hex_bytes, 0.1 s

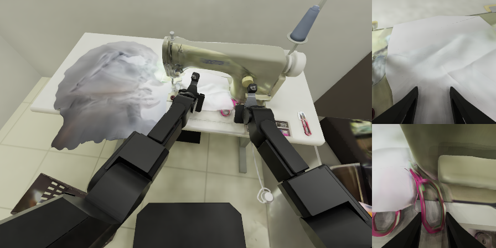R 230 561 376, 3 78 63, 100 0 -4, 32. L 39 563 454, 26 65 71, 94 0 -34, 46. Base. Camera 580, 0 87 50, 100 0 0

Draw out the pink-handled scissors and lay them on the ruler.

7C57E17BD81C7E8808FFF8008008008008008008A5800800800
